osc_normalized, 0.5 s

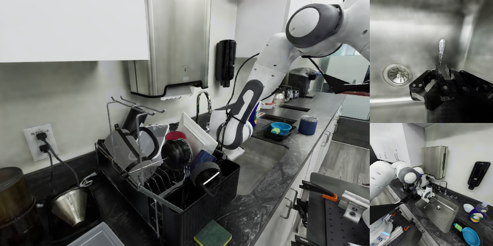R 550 -84 -88, 1 11 -99, 12 99 11, 29. Camera 257 565 464, 54 -77 -35, -82 -57 0

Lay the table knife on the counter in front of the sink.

[-0.004, 0.023, -0.146, -0.003, -0.002, -0.100, 0.36]
